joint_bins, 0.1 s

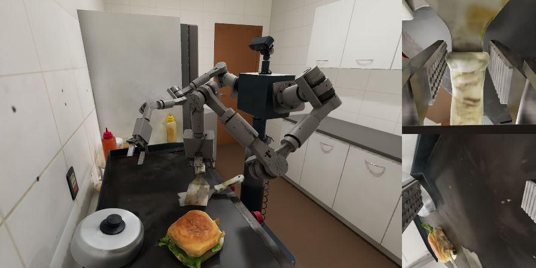R joints -26 90 65 -41 73 50 56, 671 99 250, 33 71 -62, -43 -47 -77, 78. L joints 31 73 -80 -86 -74 121 -121, 436 305 258, -16 -33 -93, 89 -45 1, 34. Camera 660 927 657, -32 -88 -34, -94 34 0

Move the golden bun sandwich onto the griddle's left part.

128 128 128 128 128 128 128 255 124 130 138 126 126 127 143 0
